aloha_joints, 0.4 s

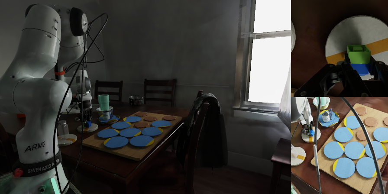R joints 32 24 16 -125 -15 148 119, 366 421 39, 1 -1 -100, 85 52 0, 32. Camera -123 -622 437, 69 69 -21, 70 -71 -4
[0.563, 0.419, 0.284, -2.187, -0.258, 2.589, 2.078, 0.37]

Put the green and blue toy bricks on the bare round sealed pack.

[0.553, 0.451, 0.293, -2.143, -0.242, 2.571, 2.039, 0.00]
